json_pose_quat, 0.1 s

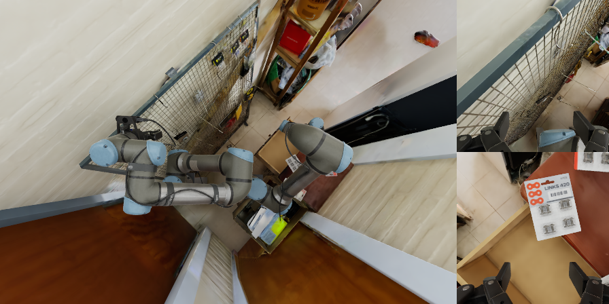R 382 -648 271, -5 -17 -98, -99 -11 7, 81. L 259 285 811, 47 0 -88, 0 -100 0, 88. Camera 64 -77 1578, 14 0 -99, 3 -100 0
{"right": {"position": [0.382, -0.648, 0.271], "rotation": [0.079, 0.745, -0.662, 0.040], "gripper": 0.081}, "left": {"position": [0.259, 0.285, 0.811], "rotation": [0.001, -0.970, 0.000, -0.243], "gripper": 0.088}}

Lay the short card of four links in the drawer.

{"right": {"position": [0.364, -0.713, 0.268], "rotation": [0.015, 0.802, -0.597, 0.005], "gripper": 0.080}}
